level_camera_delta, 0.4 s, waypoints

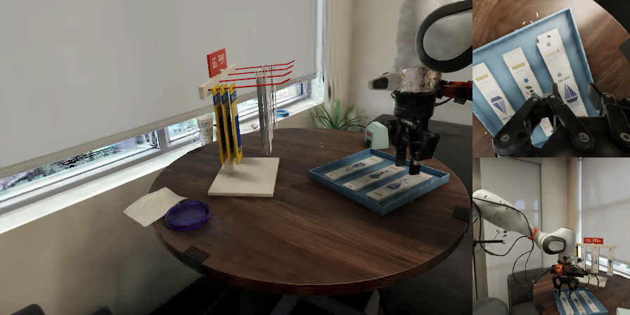R 353 327 633, 1 100 -4, 12 -4 -99, 47. Camera 386, -4 39 92, 100 9 0

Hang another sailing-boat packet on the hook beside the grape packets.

R501508506505461502499
